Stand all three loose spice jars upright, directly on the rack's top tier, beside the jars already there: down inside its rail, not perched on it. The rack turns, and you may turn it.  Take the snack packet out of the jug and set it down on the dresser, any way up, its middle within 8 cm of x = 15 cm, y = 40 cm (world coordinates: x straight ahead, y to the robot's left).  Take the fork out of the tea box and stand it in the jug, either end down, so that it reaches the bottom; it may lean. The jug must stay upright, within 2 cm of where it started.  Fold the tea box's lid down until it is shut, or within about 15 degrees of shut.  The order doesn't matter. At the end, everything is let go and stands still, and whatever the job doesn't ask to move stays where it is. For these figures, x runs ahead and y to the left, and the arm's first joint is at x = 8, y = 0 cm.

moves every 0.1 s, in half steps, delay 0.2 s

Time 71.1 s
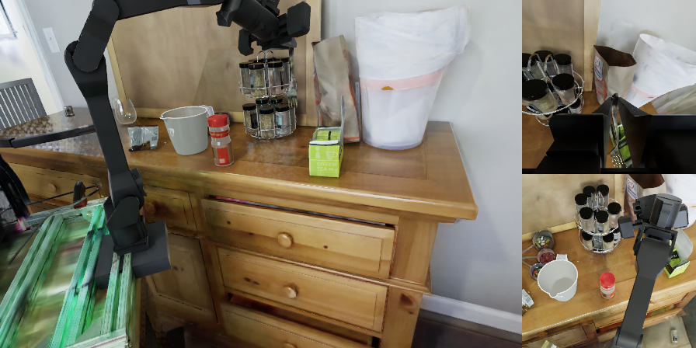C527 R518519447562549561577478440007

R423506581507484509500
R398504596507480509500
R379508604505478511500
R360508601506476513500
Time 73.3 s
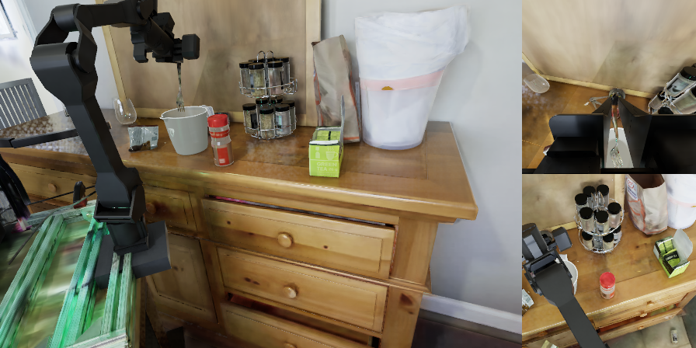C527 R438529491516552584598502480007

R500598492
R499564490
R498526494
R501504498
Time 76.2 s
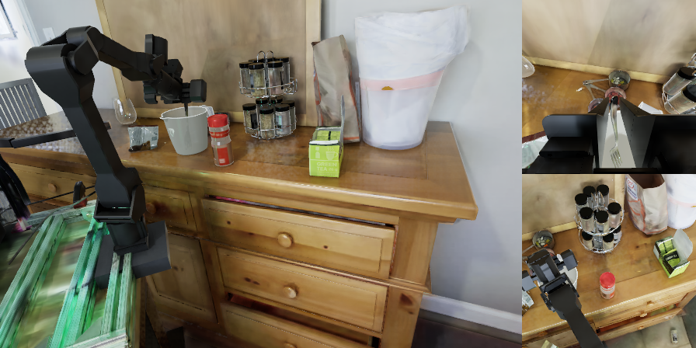C527 R438555489516552584598502480014

hold
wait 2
R497490490
R497484482
R496478478
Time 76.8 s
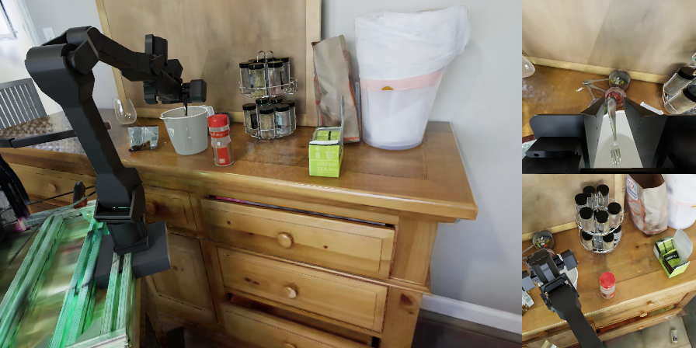C527 R437555489516552584598502480027

R496480478
R494478479
R495478481
R496480485
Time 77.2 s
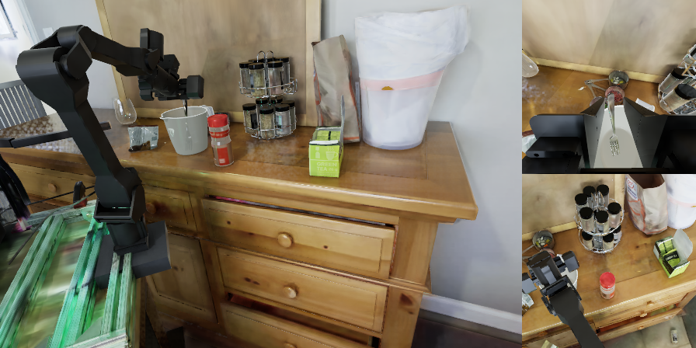C527 R437551485517552584598502480027

R499488490
R499496498
hold
hold
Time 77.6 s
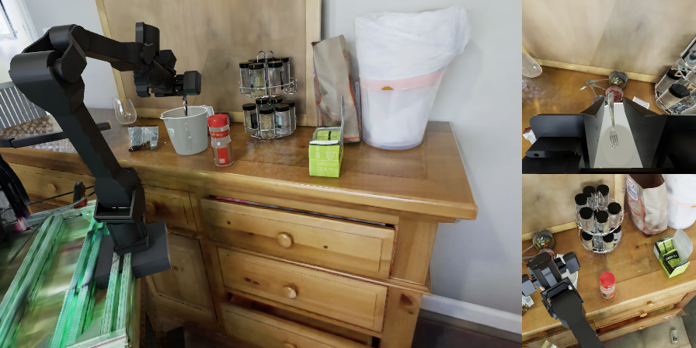C527 R436548482517552584598502480027

R508498500500502500500
R533490499498506501500
R568484498496512499500
R600478493493518498500
R626472484493522498500
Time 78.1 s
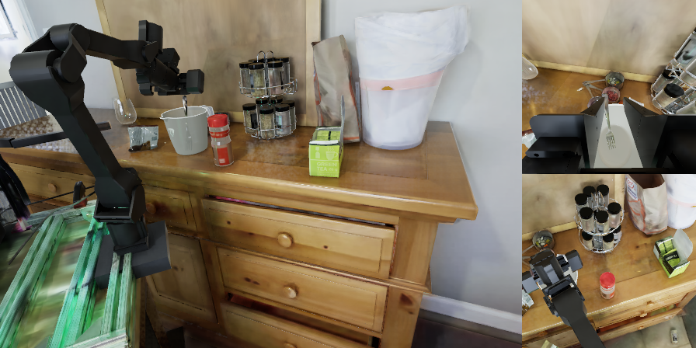C527 R441547482519553583597502476027

R643468471492524500500
R656468455490528503500
R661466435490530503500
R658464419492530502500
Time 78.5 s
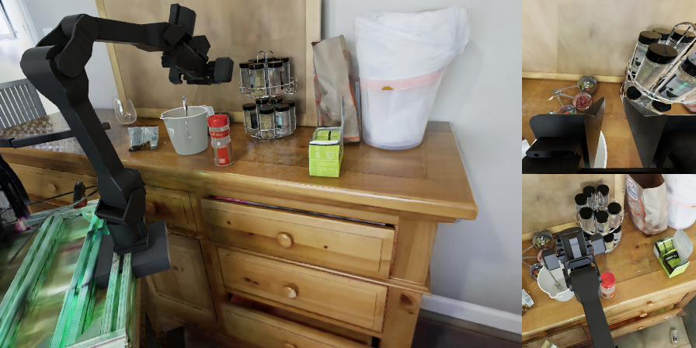C527 R467541478532557576592500461027

R646468406493528504500
R630472400495526504500
R610476401495522504500
R586480412497518503500
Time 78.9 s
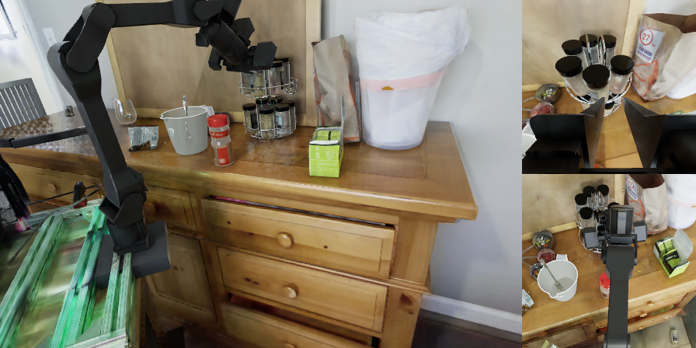C527 R498535462546561564582500442027

R560484432499514502500
R534492459499508502500
R514496484
hold
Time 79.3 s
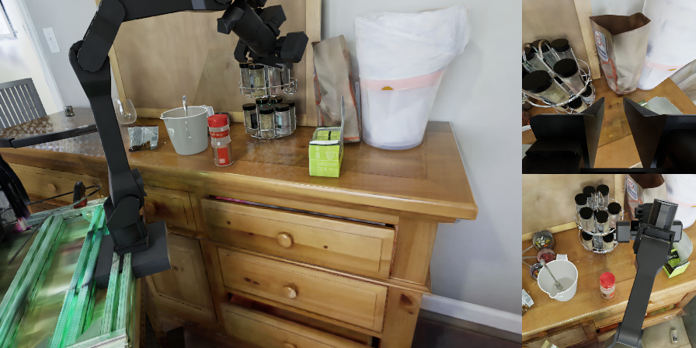C527 R514531446552564557574500433027

hold
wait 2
R522506490500504500500
R579520455500512500500
R640542406499524502500
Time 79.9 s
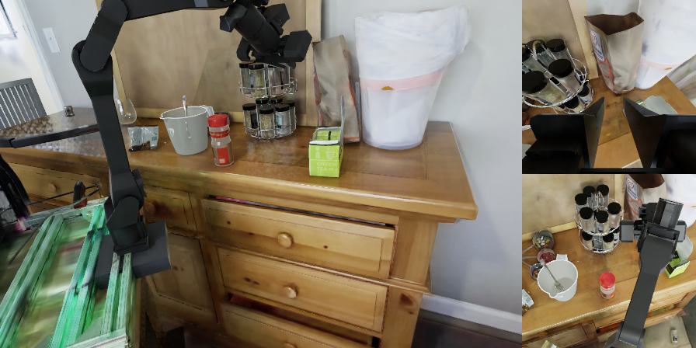C527 R515531444552564557573500432027

R677564358497530505500
R673574328499530504500
R637570334501526504500
R582548382501518502500
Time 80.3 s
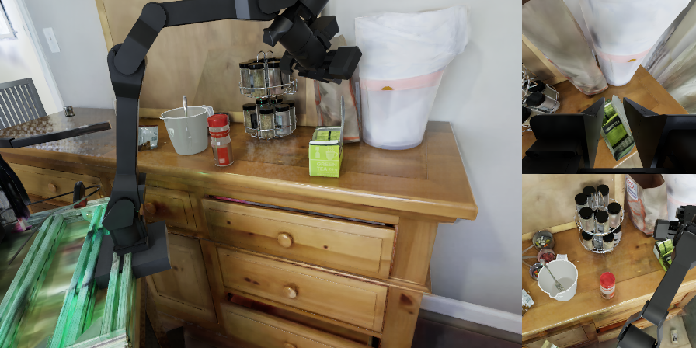C527 R544541423559566547561502421027

R532520452501506502500
R507502494
hold
hold
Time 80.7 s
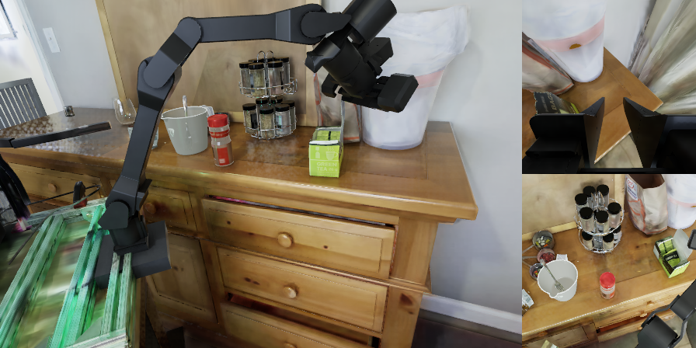C527 R558549403562567540552503415027

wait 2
R500510506
R499522511
R497528513
R497526513
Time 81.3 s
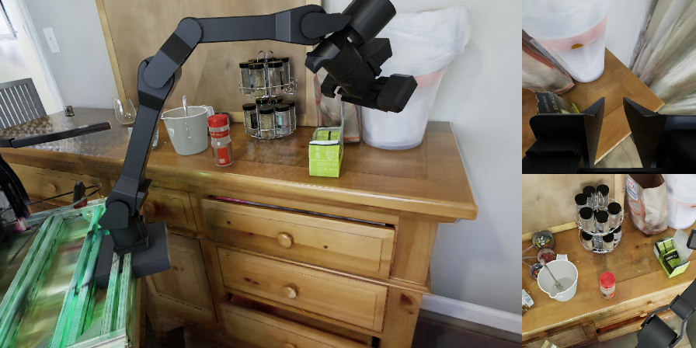C527 R558550404562567541553503415027

R489518513
R480512516
R475506515499502502500
R483504513
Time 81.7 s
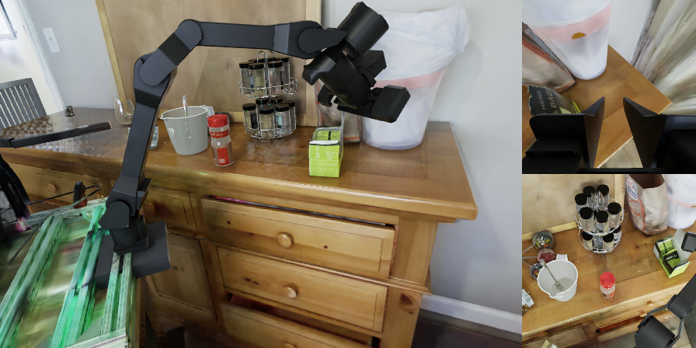C527 R556555407562567541553503415027

R482500509
R477496508499500502500
R472494512
R472494512499500502500
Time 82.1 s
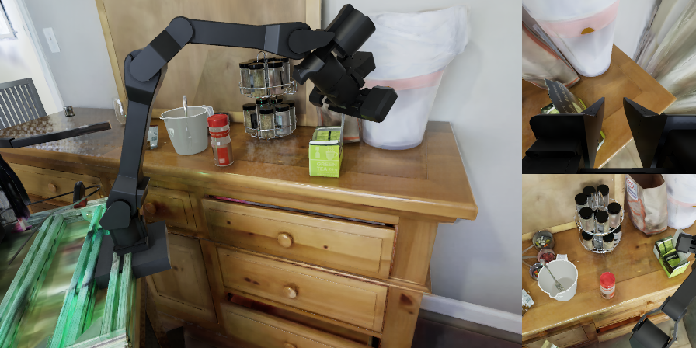C527 R552555410561568540553503415027

R474498511
R475500513
R473504514
R474502511
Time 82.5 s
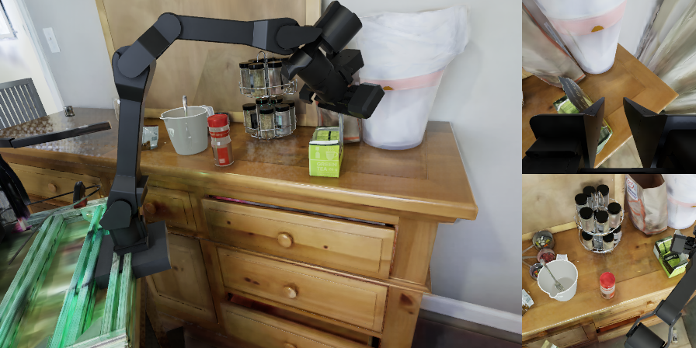C527 R547554412560569540553503415027

R476506511
R477512513
R477512513
R476514511
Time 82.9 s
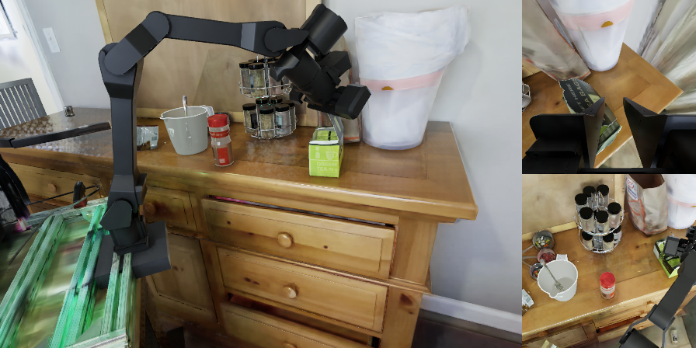C527 R542555414560569539553502415027

R485506506
R489508505
R489510507
R486516508
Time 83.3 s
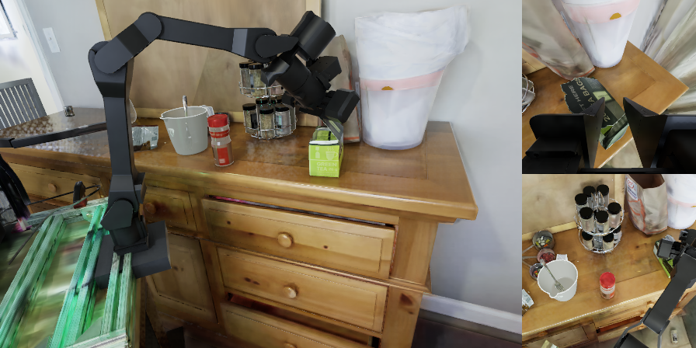C527 R538557416560569539553502415027

R488514508
R489510507
R489510507
R494506502
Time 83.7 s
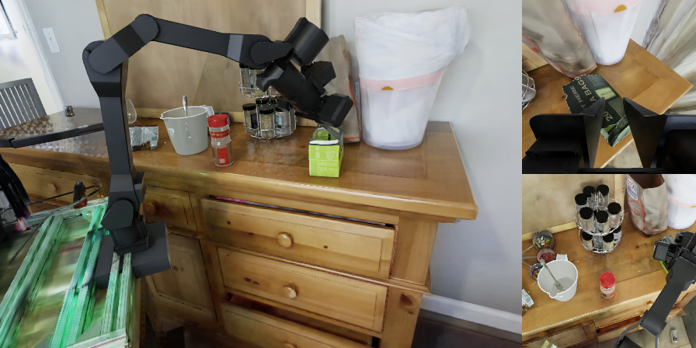C527 R535560418560569539553502415027

R497508503
R497508503
R497510503
R497508503
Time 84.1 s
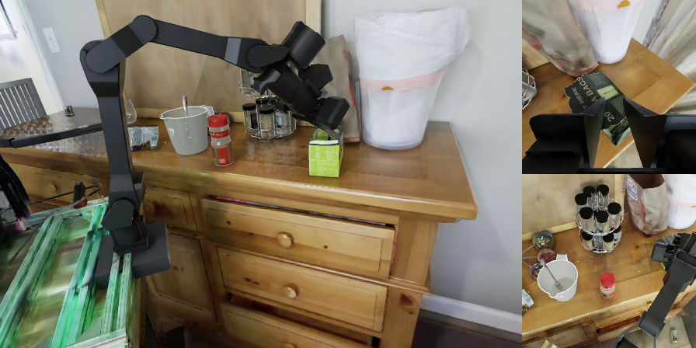C527 R534561419560569539553502415027

R499508502
R499508502
R497508503
R497510503
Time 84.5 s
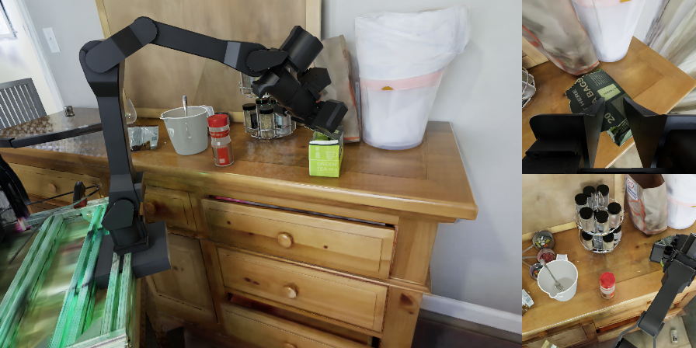C527 R533563419560569539553502415027

R499506502
R499504502
R499506502
R497508503
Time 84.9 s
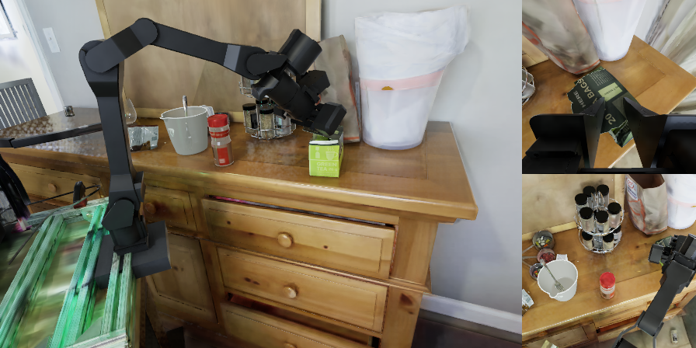C527 R533564420560569539553502415027

R498508501
R498508501
R499506502
R499506502
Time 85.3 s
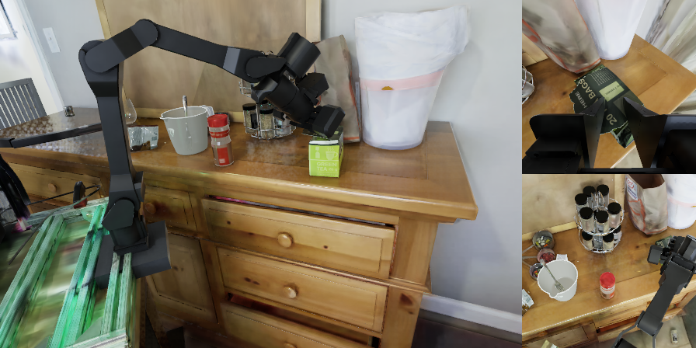C527 R532566420561569539553502415027

R499506502
R499504498
hold
R498506501
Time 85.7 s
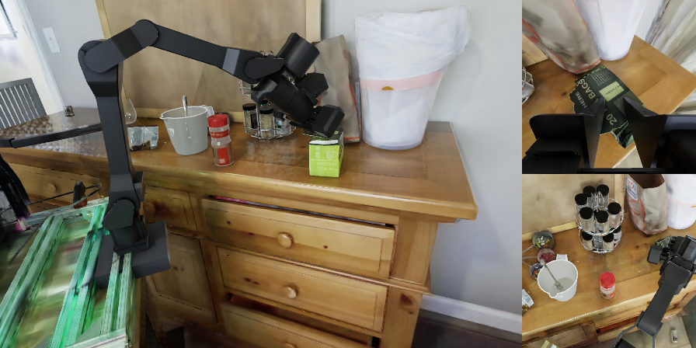C527 R533566421561569539553502415027

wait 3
R495484497
R483448492
R473414491
R475416492
R486456495
R498488499
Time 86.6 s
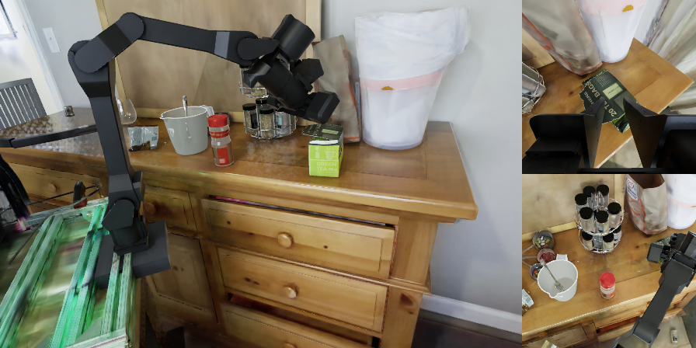C527 R529556419560570539552502415027

R502496499
R501496502
R502494501
R500494500
R502494499
hold
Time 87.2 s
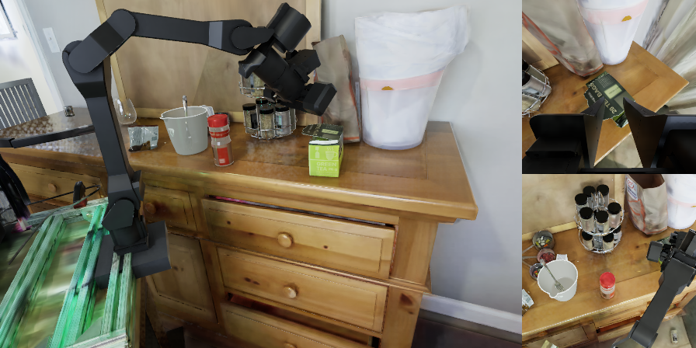C527 R528553419560570539552503415027

hold
hold
hold
hold
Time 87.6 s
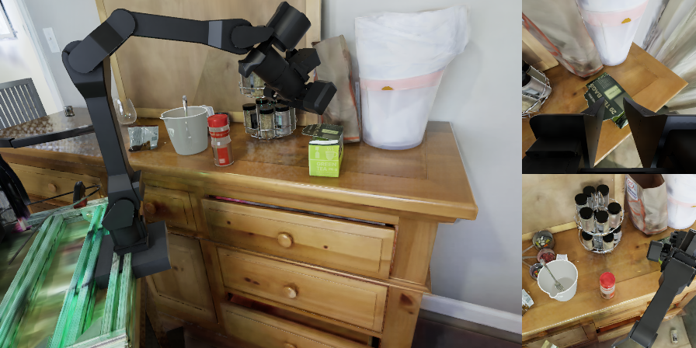C527 R528553419561569539552502415027

hold
hold
hold
hold
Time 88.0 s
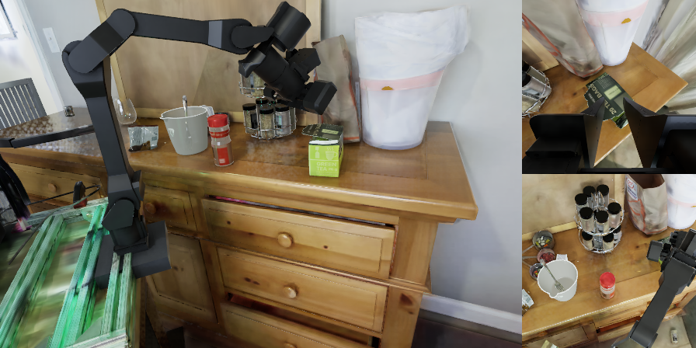C527 R528553419561569539552502415027

hold
hold
hold
hold
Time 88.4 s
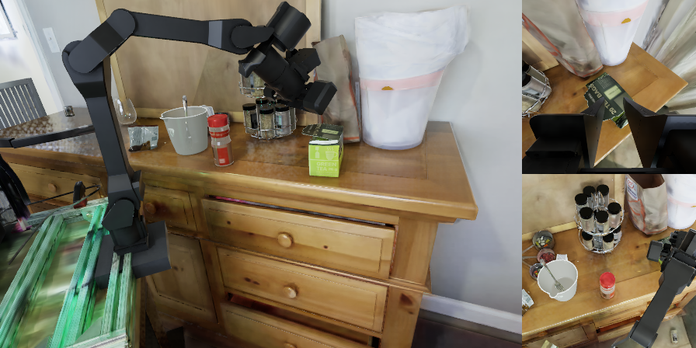C527 R528553419561569539552502415027

hold
hold
hold
hold
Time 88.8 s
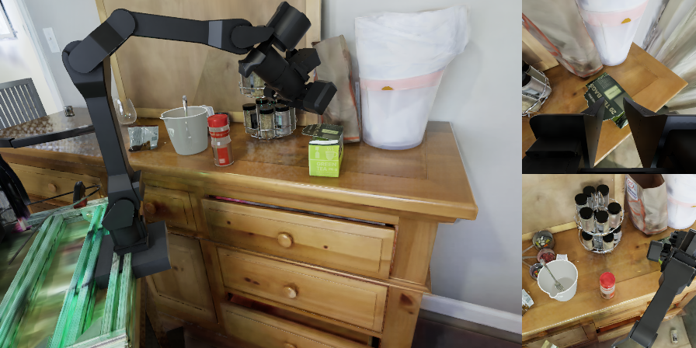C527 R528553419561569539552502415027

done
